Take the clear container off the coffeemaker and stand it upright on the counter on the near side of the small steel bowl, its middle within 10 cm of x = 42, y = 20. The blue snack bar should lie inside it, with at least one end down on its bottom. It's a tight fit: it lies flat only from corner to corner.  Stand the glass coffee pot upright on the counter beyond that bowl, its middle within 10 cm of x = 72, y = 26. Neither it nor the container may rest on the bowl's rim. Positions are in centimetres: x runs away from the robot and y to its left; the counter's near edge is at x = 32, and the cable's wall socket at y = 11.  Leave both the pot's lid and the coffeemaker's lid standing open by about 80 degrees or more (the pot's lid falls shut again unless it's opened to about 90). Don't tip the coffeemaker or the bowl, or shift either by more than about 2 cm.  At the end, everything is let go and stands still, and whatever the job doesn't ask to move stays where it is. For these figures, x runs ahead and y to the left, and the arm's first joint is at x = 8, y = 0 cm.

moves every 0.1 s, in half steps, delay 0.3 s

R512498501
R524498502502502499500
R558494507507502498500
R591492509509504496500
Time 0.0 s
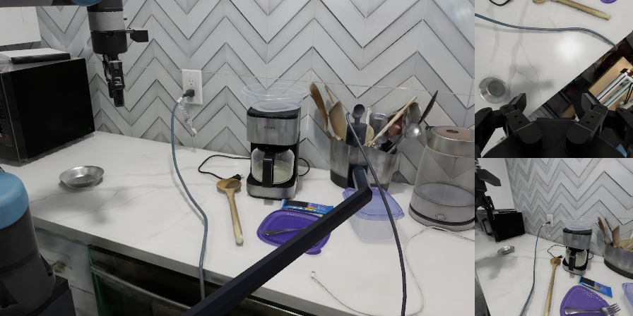C522 R432557478500600501540501408085

R631488513514506495500
R663486517518508494500
R687484519520510493500
R702482518523510491500
R710482518523510491500
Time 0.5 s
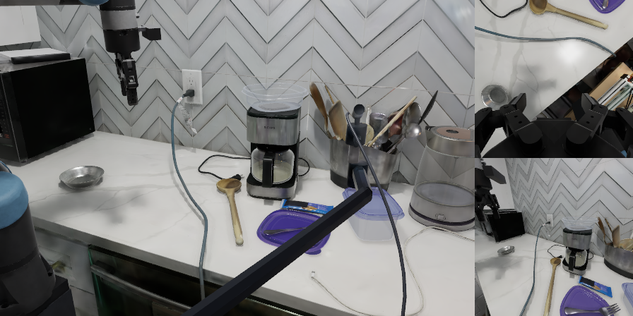C522 R444556479502600505538504408085

R714482519523510491500
R716482520523510491500
R716482520523510491500
R710482518523510491500
R706482517523510491500
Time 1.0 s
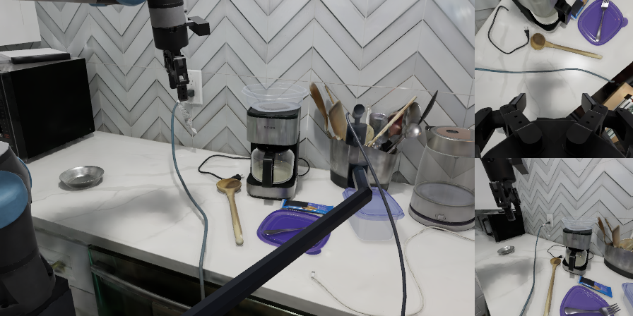C522 R474553483507598517534514407085

R684484516520510493500
R662486512518508494500
R624490509514506495500
R593494507509504496500
R559496503507502498500
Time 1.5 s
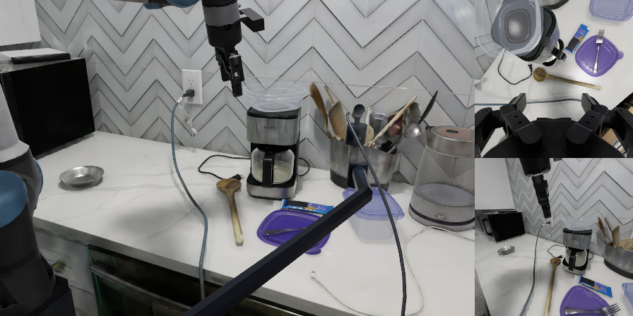C522 R504550486512595527530523407085

R534500503
R518500501
R510502501
R504502499
R502502499
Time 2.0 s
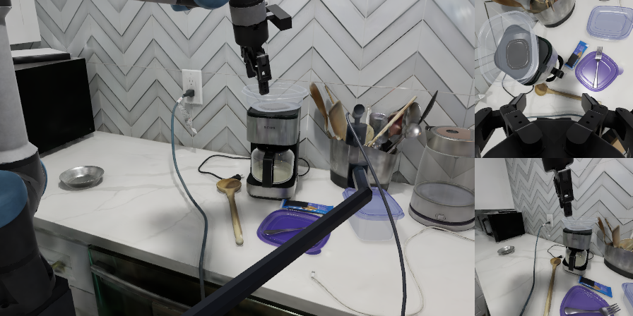C522 R515549487514594531529526408085

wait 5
R509510496497506503500
R520518493494510507500
R550544482487524517489
R575568472479536526489
R604598463472548536478
R627622454468558544478
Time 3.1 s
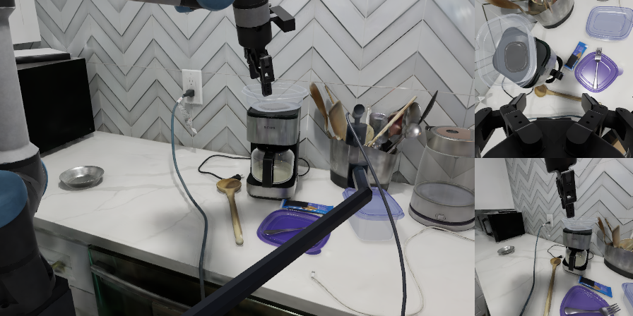C522 R518551486513594530526526407085

R636646458466560545471
R637664463466560543477
R628682477472552538482
R616694490475546533488
R597702506481534524493
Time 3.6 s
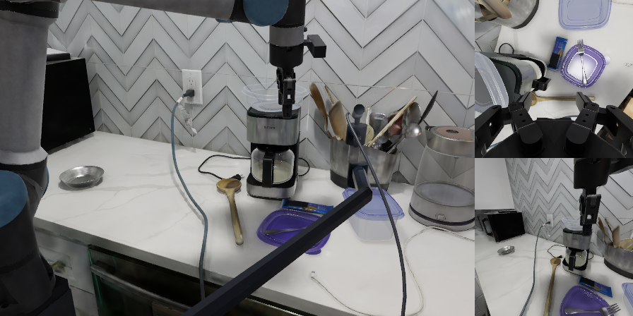C522 R535567480500599514496514401063

R581706521485524517500
R563690528491514510500
R547672533495508505500
R531632531
R522600526
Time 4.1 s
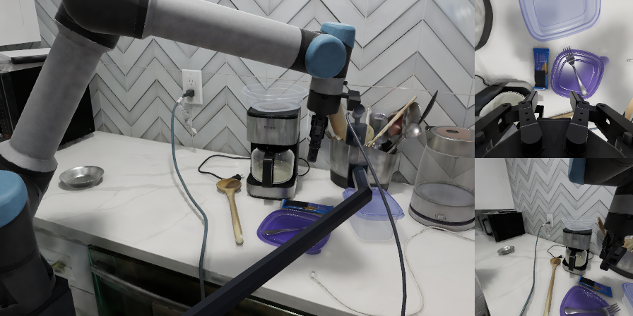C522 R551597480487599505475501403051

R512564519
R507538514
R504520509
R500510506
R500504506
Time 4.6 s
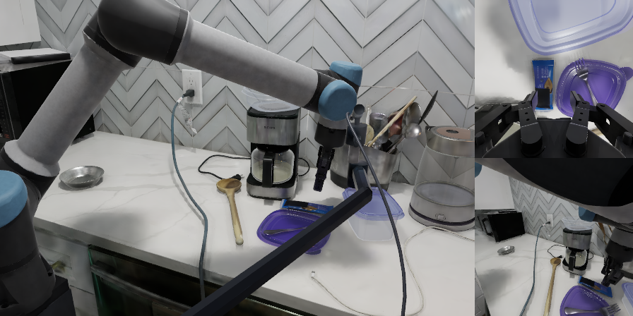C522 R555613484486599504473500404051

R499502506
R499500506
hold
hold
hold
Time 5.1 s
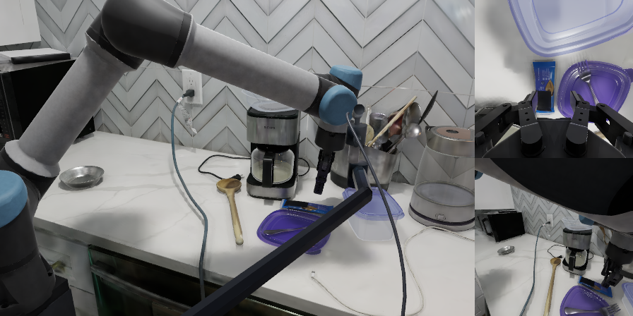C522 R555615484486599504473500404051

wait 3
R503514505
R505526512
R511548523
R514566533
R512572528
R509572521
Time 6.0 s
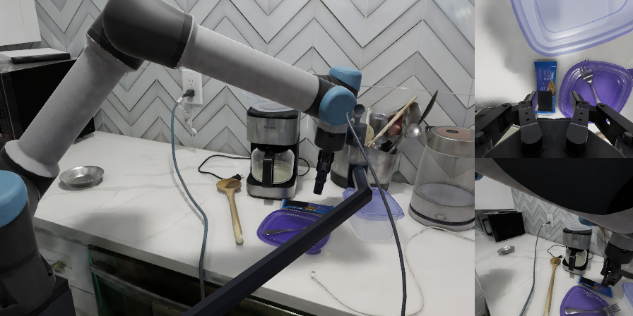C522 R555616485486599504474500404051

R505562514
R502554507
R501546504
R498542501
R498532501500500502490
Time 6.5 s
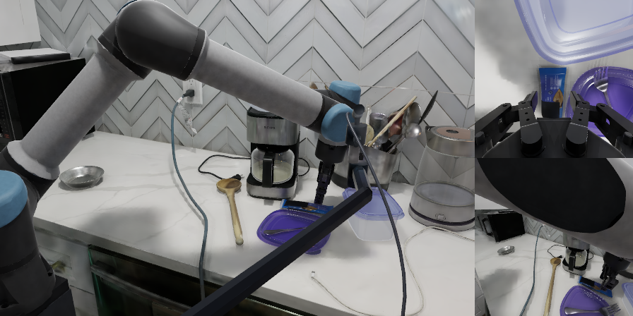C522 R557626489487599503474500404051

R496524501500500502490
R496518501500500502490
R496512501
R498512501500500500495
R498512500
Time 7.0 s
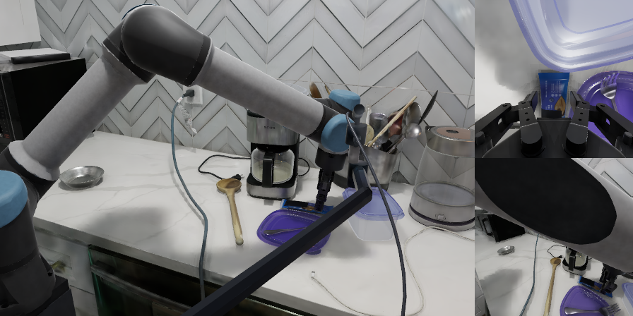C522 R557631489487599503474500404047

R498512500
R496510499
R496508499
R496506499
R496506499
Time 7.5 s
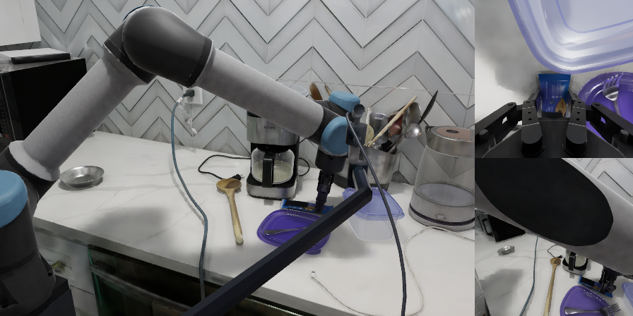C522 R558632489487599503474500404042

R496506499
R496506499
R496504499
hold
hold
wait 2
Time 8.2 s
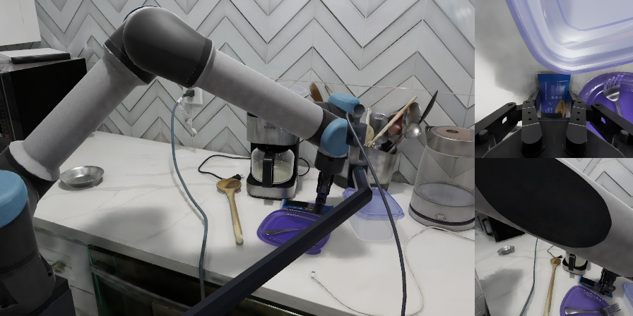C522 R557633489487599503474500404042

hold
R502498500500500500460
R500498500500500500460
R500498500500500500460
hold
R500498500500500500464
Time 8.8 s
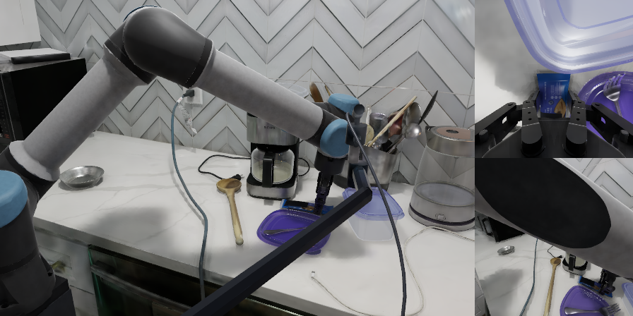C522 R557633489486599503474500404042

R500498500500500500465
R500498500500500500465
hold
hold
hold
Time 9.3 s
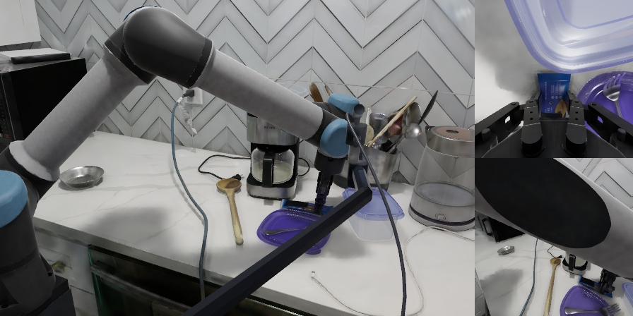C522 R557633489486599503474499404035

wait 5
R502486500
R502472500
R502434490
R502398482
R503356466
R504324453
R504300453
R503286457
R502278468
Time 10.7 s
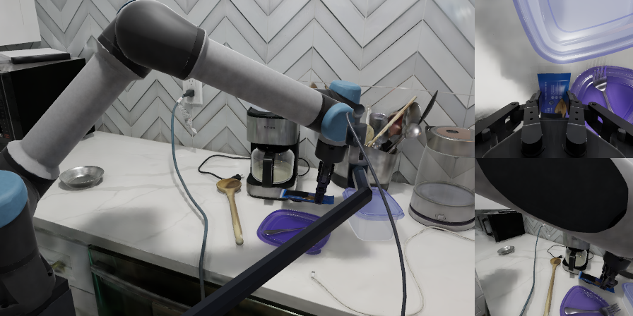C522 R557619487486599503474499404035

R502272478
R502270486
R502270490
R498278501
R491288510
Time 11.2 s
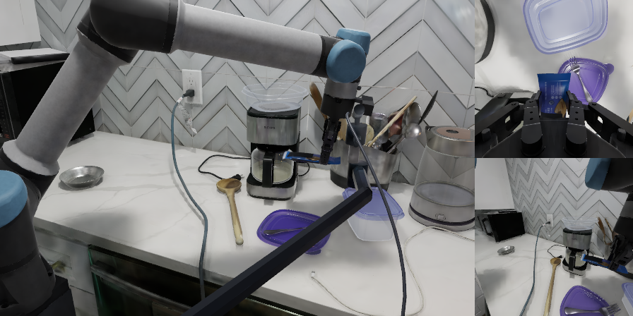C522 R557587482486599503474499403035

R479320536500502500490
R464350559500504500490
R444398599
R427434632500506500490
R416468660500508500490
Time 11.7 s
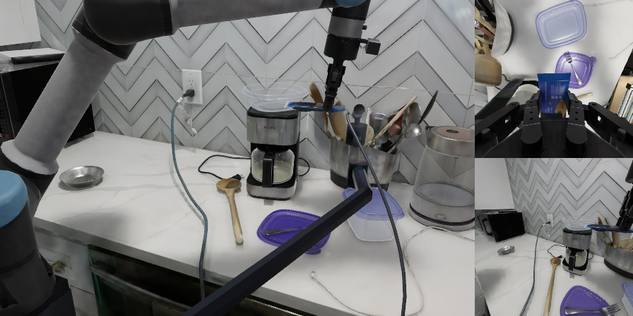C522 R555556485487599503473500404035

R408492677502508500490
R412506667502508500490
R420512653502508500490
R438512621500506500490
R454512592
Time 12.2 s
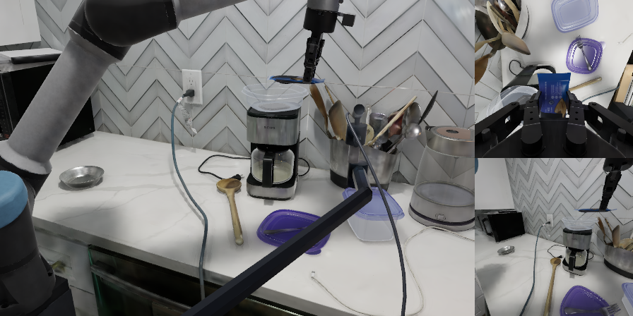C522 R544547506487599504470500405035

R473510559
R485508535
R493508521
R497508512
R500508506
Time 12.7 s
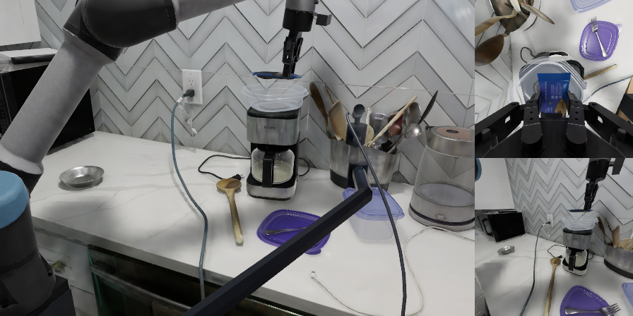C522 R536548521487599504468500405035

R503506505
R503506503
R502504500
hold
hold
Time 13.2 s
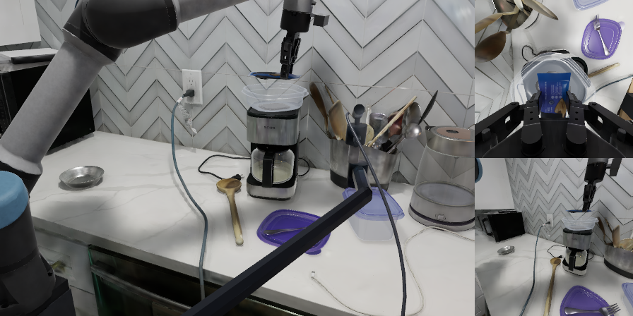C522 R535549522487599504468500405035

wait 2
R499510498
R499520498
R500546498
R500566498
R499576498
R499580498
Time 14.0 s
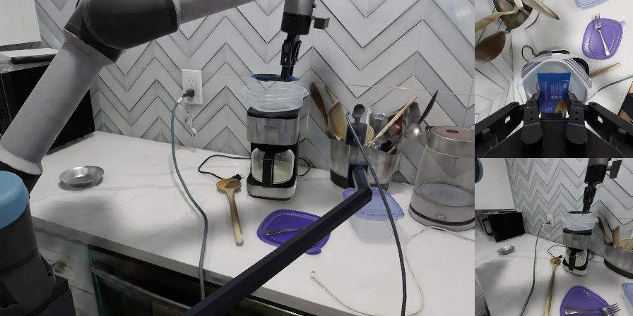C522 R535551522487599504468500405035

R499570498
R499560498
R499548498
R499538498
R499524498
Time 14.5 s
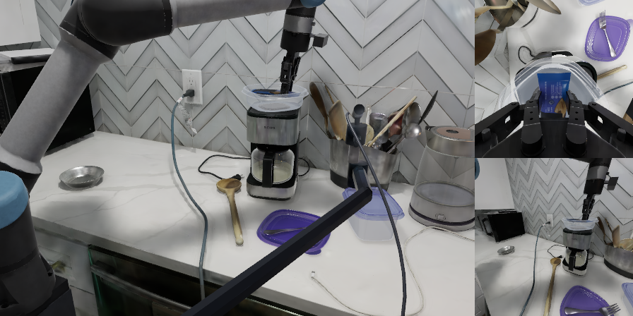C522 R535563523487599504468500405035

R499512498
R499504498500500500514
R499498498500500500514
R499498498500500500514
R500498498500500500514
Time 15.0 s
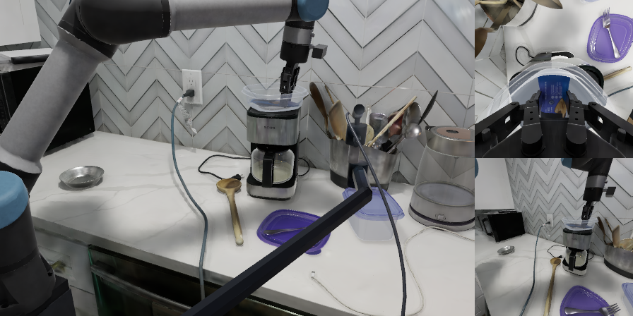C522 R535568522487599504468500405035

R500498498500500500514
hold
hold
hold
hold
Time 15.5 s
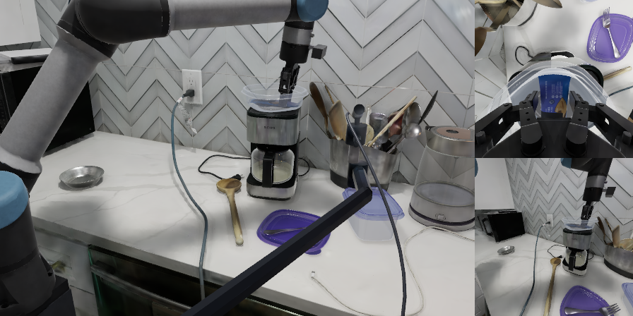C522 R535568522487599504468500405049

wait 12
R500488500
R500476500
R500446500
R500420500
R500410498500496500500
R500410494502492500500
R500430485503478497500
R500450475505468495500
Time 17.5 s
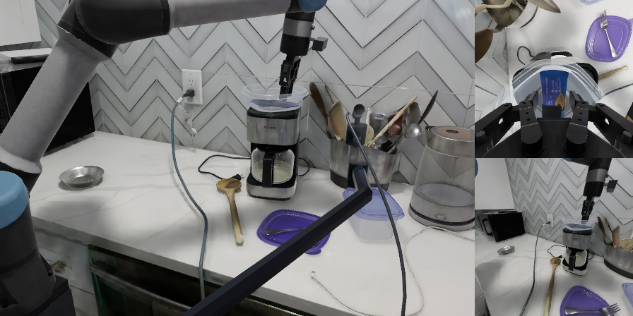C522 R535560522487599504468500405049

R499470463509448490500
R498480450512432486500
R496488441512420485495
R496494435513412483495
R497496439512418485493
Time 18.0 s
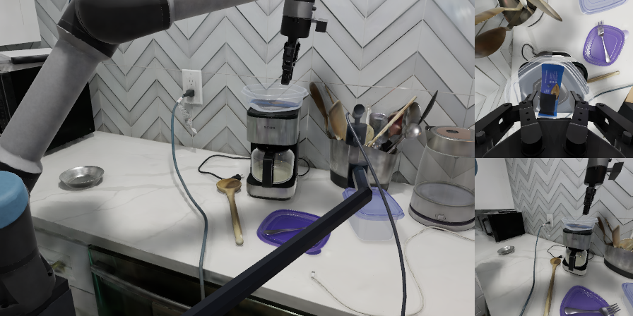C522 R535551519489599505484503401049

R497498446510424484490
R497498456509442488495
R498500468506456491500
R497500479503472495500
R497502487503484497500
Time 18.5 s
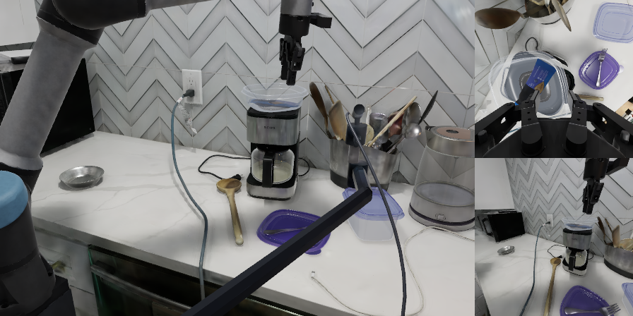C522 R535550510495600508526509404043

R498502493500492498500
R499502496
hold
hold
hold
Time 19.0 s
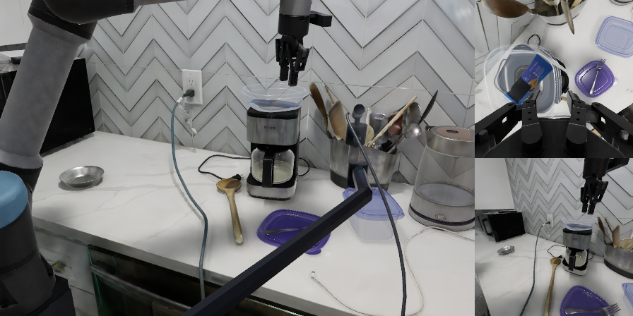C522 R535550508496599509537510408042

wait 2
R500516498
R500530498
R500550498
R500564500
R500566502
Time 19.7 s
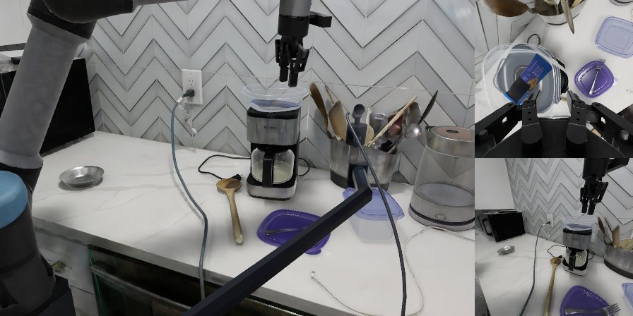C522 R535551508496599509537510408042

R500562502
R500546502
R500530502
R500516502500500500460
R500508502500500500460
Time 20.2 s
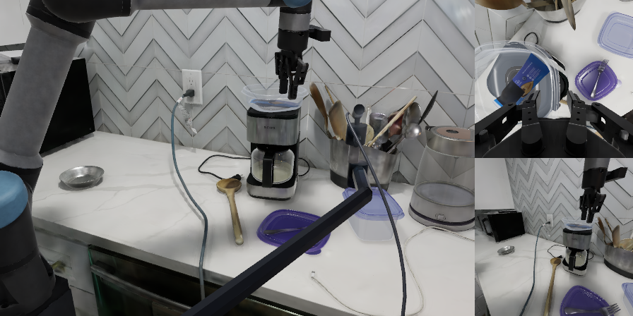C522 R535560507496600509537510408042

R500504502500500500460
hold
R500500502500500500466
R500500502500500500481
R498500501500500500491
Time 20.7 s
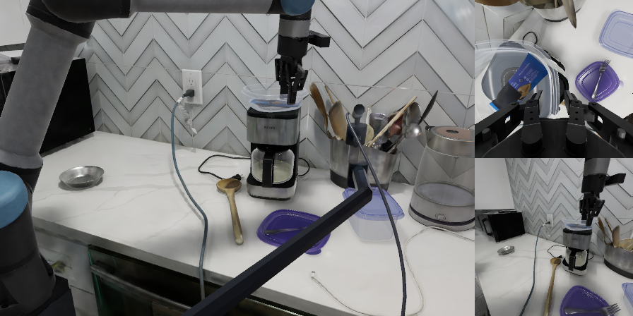C522 R535562507496600509537510408020

R498500501500500500491
R498500501500500500491
hold
hold
hold
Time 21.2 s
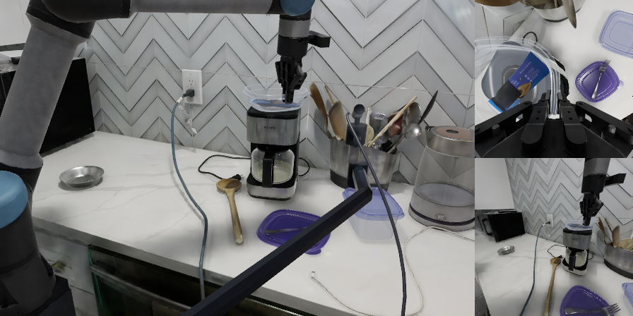C522 R535562508496600509537510408009

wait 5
R502486500
R502472500
R492448498500498500491
R484426498
R452430492500492500491
R425438487502488500491
R380458478502480500491
R342474470502476500491
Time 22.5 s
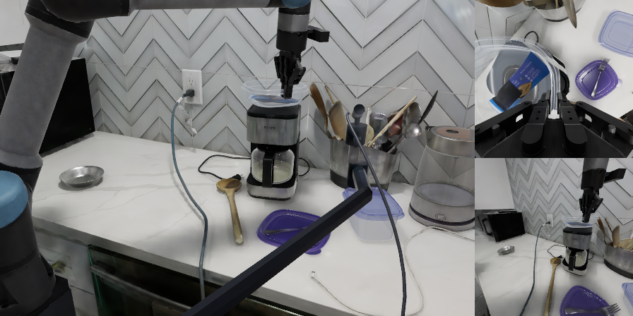C522 R533556507496600509538510408009

R313492465500472500491
R293502462500468500491
R285518460500466498491
R281532459500464498491
R284552457500464498491
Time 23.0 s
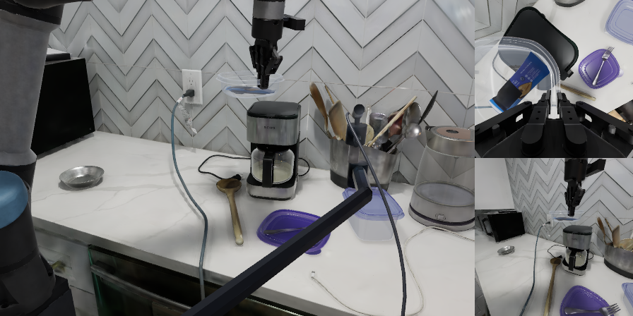C522 R512552504494599509548510413009

R288568458500464500491
R294586460500462500491
R299600461500462500491
R308614461500462500491
R313624463502462500491
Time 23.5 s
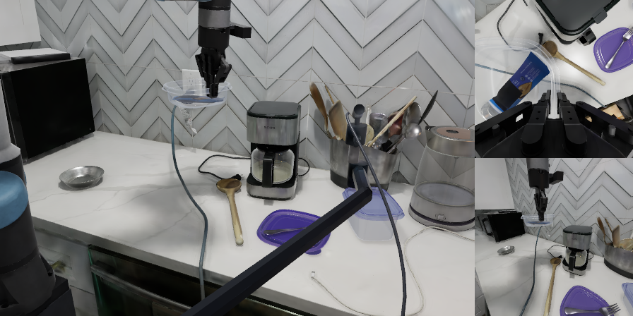C522 R479558498493599508563510423009

R317632464502462500491
R319636464502462500491
R321638465500462498491
R321640465500462498491
R323642465500462498491
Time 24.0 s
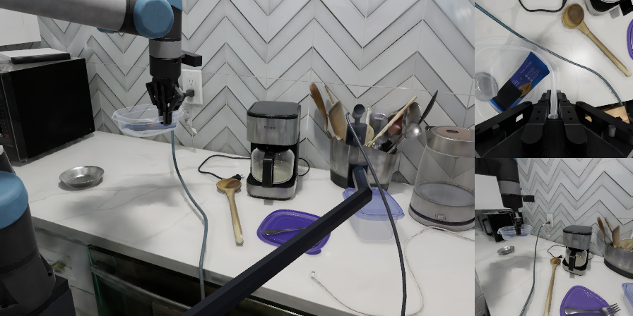C522 R451576492491599506577511437009

R325642466500464500491
R345646469500468500491
R364650474500472500491
R404646480500480500491
R437640486500486500491
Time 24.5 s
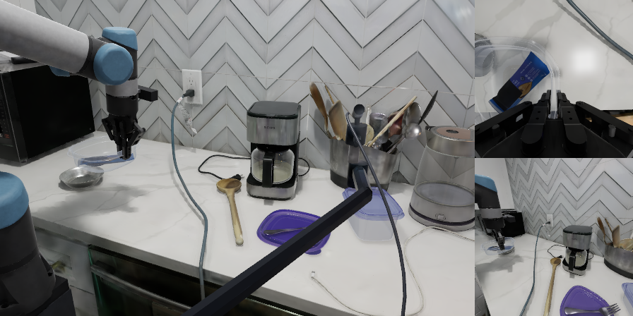C522 R424598487491599504588510453009

R465618491500492500491
R483598496
R492574498
R496558499
R500538500
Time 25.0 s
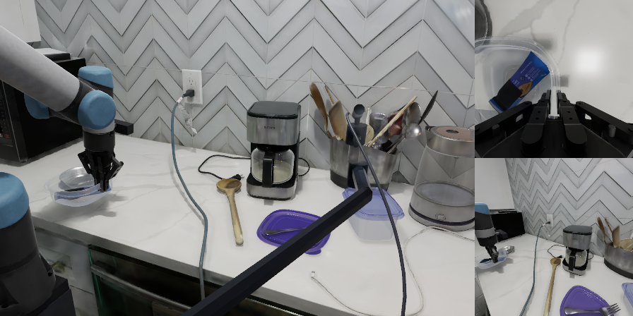C522 R412618485490599504591510461009

R500524500
R500512500500500500529
R501506502500500500529
R500504500500500500529
R500502500500500500529
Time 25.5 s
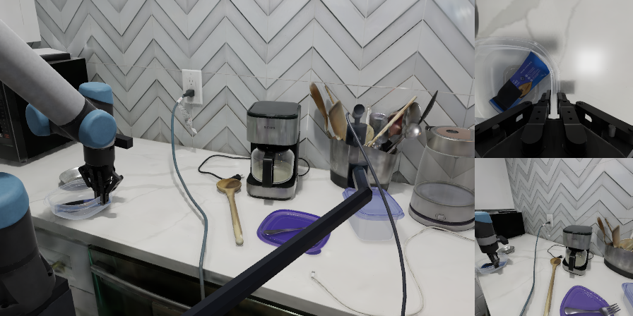C522 R412625484491599504592510461009

R500502500500500500526
R500500500500500500511
hold
hold
hold
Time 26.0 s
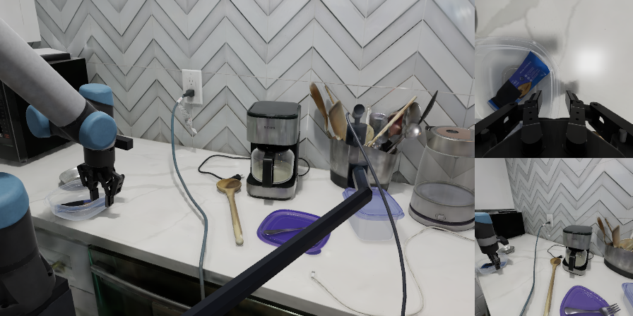C522 R412626484490599504592510461038

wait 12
R502486500
R504472501
R509438498
R515408498
R538394495507500498500
R560388492514500495500
R602392489525498490488
R637398487535496484488
